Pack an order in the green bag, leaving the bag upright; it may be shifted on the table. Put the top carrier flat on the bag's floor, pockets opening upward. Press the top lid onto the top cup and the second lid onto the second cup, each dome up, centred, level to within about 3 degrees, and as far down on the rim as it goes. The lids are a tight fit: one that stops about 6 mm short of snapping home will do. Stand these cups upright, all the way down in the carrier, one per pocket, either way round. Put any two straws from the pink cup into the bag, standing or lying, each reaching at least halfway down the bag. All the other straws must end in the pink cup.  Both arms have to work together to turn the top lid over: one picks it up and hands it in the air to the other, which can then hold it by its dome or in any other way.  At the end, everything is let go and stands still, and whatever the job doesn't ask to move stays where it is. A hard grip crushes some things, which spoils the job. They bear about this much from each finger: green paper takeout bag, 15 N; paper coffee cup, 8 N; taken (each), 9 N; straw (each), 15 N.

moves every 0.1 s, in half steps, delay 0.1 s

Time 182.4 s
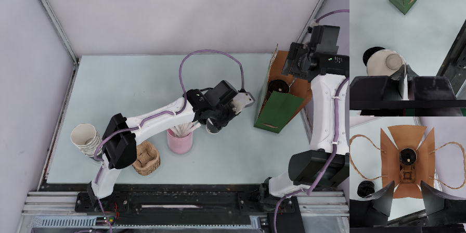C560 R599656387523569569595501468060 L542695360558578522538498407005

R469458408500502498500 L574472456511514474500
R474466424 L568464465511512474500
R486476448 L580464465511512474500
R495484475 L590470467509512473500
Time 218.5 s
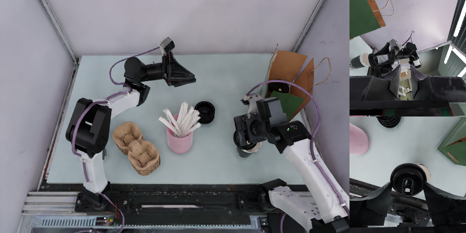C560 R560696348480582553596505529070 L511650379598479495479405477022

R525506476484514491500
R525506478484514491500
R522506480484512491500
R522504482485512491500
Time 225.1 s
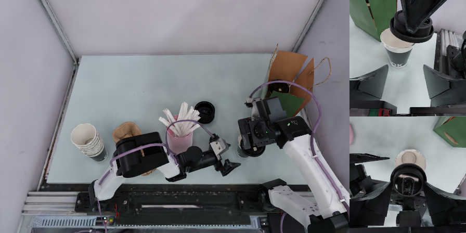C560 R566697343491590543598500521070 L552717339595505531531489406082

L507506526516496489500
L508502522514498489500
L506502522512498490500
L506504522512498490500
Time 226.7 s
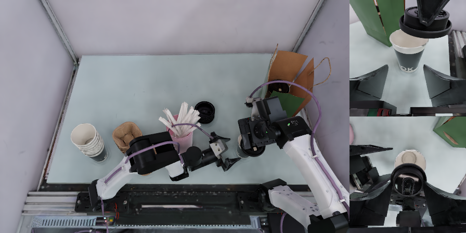C560 R566697343491590543598500521070 L554720346593496536536500407083

L501502494
L501504496
L501506496
L501506496
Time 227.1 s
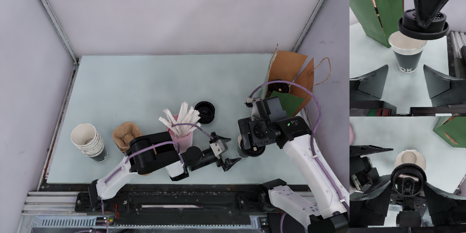C560 R566697343491590543598500521070 L554719346594495535535500406083

L500506498
L500506498
R501504504 L518504502
R500510510 L533504507
R501512516 L545504509
R503516517 L544510507
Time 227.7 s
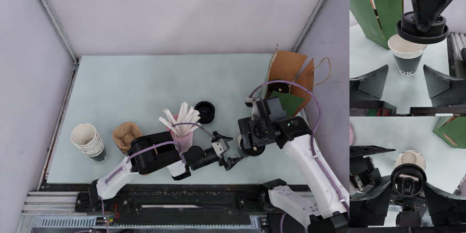C560 R566697343491589544598500521070 L557718347594493535535500406083

R503516515 L536516503497500505500
R503516515 L528518503496498507500
R502514513 L522516502496498507500
R502514513 L520514502496498507500
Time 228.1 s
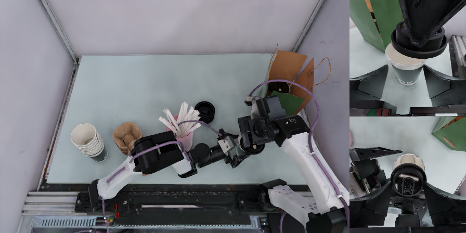C560 R566698345491589544598499520070 L563718349594493535535500406083

R500514510 L520512500497500505500
R501512506 L516514499
R499510504 L515514499
R500508502 L513514498497498505500
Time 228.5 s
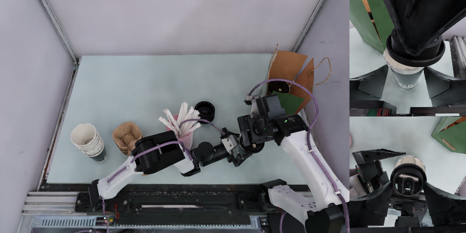C560 R566699347491589545598499521070 L565718350594493535535500406083

R500508500 L511510498
R500508500 L507510495
R500508500 L503510495
R500506500 L503510495
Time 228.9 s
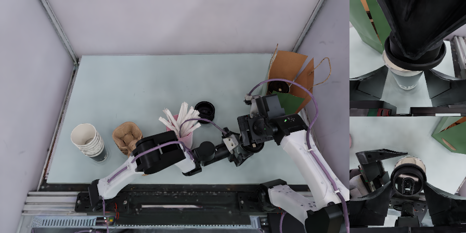C560 R566700347491589544598500521070 L566718350594494535535500406083

L503510495497500504495
L503510495497500504495
L503508495497500504494
L503506496500500502494
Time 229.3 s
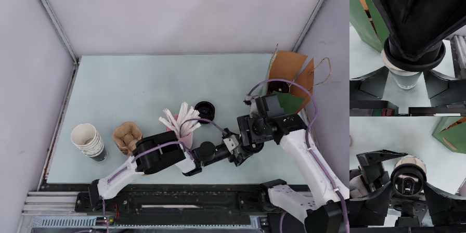C560 R566700347491590543598500521070 L567719350594495534534500406078

L500502498500498500495
L500500502500498500494
L500500502500498500495
L500500502500500500495
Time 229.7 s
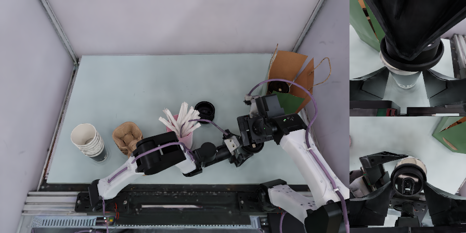C560 R566700347491590543598500521070 L567720349594496534534500406075

L500500502500500500507
hold
hold
hold
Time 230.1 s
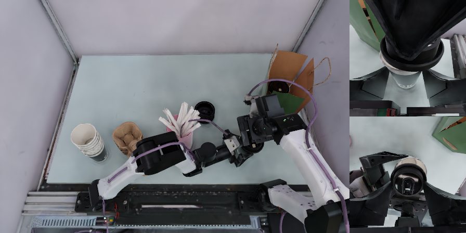C560 R566700347491590543598500521070 L567720349594496534535500406075

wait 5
R503502507
R506504513
R508508520
R508508524
R502504519
R499506514
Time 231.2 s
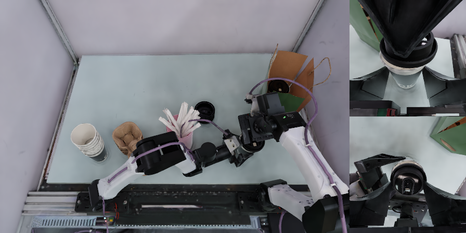C560 R568702349492590543598500519070 L567720349594496534535500406075

R496510507
R497508505
R498514502
R497514504
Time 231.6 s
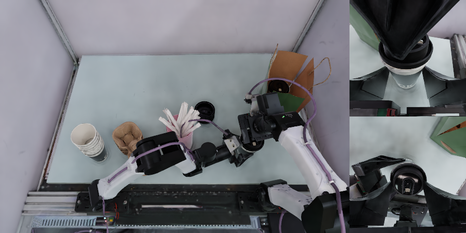C560 R568703350491590543598500520070 L567720349594496534535500406075

R497512504
R498506502
hold
hold
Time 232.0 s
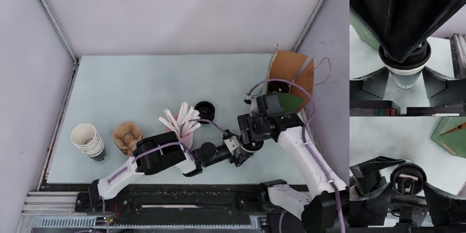C560 R568704350491590543598500520070 L567720349594496534535500406075

hold
R498506498496500499500 L504500501500500500514
R499510494 L507500504
R500510492 L507500504
R500510492 L504500501500500500496
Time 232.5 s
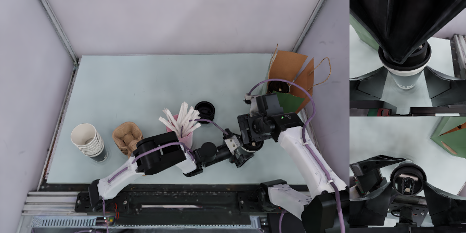C560 R568704351491590543598500520070 L568720349594496535535500406083

R500510492 L500500500500500500495
R500510492 L500500500500500500494
R500510492 L500498500500500500494
R499510494 L500500500500500500494
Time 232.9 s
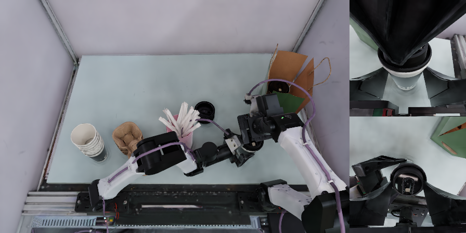C560 R568704351491590544598500520070 L568720350594496535535500406077

R501510494494500499500 L500498500500500500494
R502510492494500499500 L500498500500500500495
R502510492494500499500 L500498500500500500495
R501508494494500499500 L500498500500500500507
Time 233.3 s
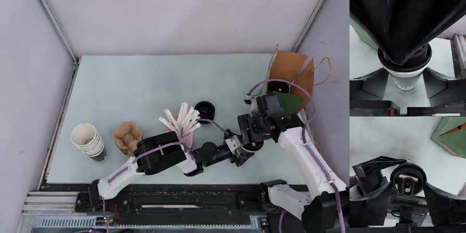C560 R568704351491589544598500520070 L568720350594496535535500406076

R501508494494500499500
R501508494
R501506494
R501504494
R501504494
R501504494
R501504494
R501504494
R501504494
R501504494
R501504494
R501504494
R501504494
R501504494
R501504494
R501504494
R501504494
R501504494
R501504494
R502508488494500499500
R503512484490500498500
R504516480488500498500
R505520476486500497500
R505522474486500497500
R505522474486498497500
R505522474486494497500
R503522474486490497500
R503522474486486499500
R501522474486484499500
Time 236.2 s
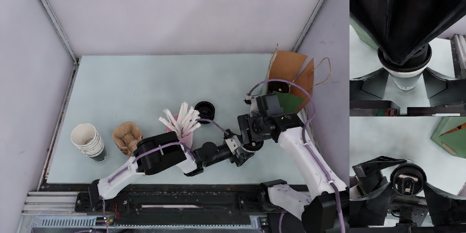C560 R568704351491589544598500520070 L568720350594496535535500406076

R501522474486480499500
R501520474486478497500
R501520474486476497500
R501520474484476497500
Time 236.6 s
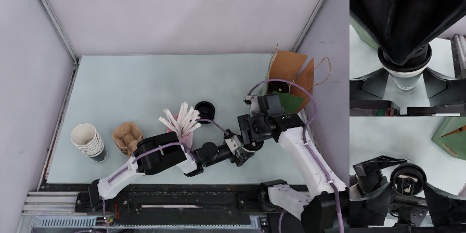C560 R568704351489589544597501524070 L568720350594496535535500406076

R501520474484476497500
R501520474484478497500
R502520472484478497500
R502520472484478497500
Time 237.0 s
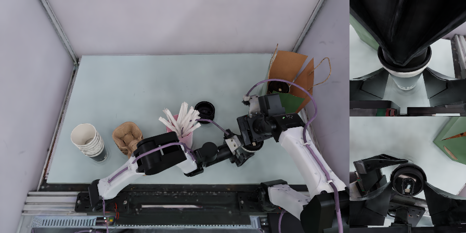C560 R568705351486589543595500530070 L568720350594496535535500406076

R502518472484478497500
R501516474486480497500
R502514472486478497500
R502514472486478497500
